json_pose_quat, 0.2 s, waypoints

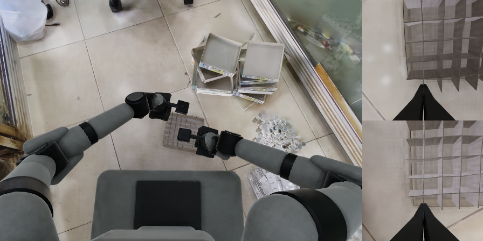R 299 -98 74, 6 31 -95, 98 -18 0, 0. L 420 24 71, -5 -26 -96, -98 18 0, 0. Camera 123 -39 944, 30 1 -95, 2 -100 0
{"right": {"position": [0.299, -0.098, 0.074], "rotation": [0.099, -0.759, -0.632, -0.123], "gripper": 0.000}, "left": {"position": [0.420, 0.024, 0.071], "rotation": [0.105, 0.633, -0.762, 0.086], "gripper": 0.000}}

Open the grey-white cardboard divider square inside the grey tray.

{"right": {"position": [0.297, -0.099, 0.073], "rotation": [0.102, -0.759, -0.633, -0.119]}, "left": {"position": [0.419, 0.021, 0.070], "rotation": [0.105, 0.635, -0.760, 0.087]}}
